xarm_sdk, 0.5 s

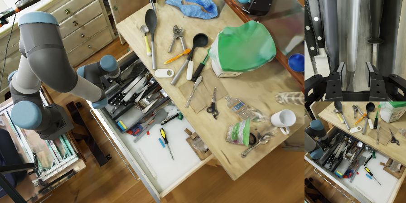R 422 44 100, 0 0 -100, -14 99 0, 31. Camera 386 -410 1410, 11 18 -98, 85 -53 0
arm.set_servo_cartesian([422.0, 43.9, 100.0, 179.8, 0.1, -172.2])
arm.set_gripper_position(314)

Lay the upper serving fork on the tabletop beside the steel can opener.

arm.set_servo_cartesian([462.7, -19.8, 166.3, 179.9, 2.4, -165.1])
arm.set_gripper_position(161)
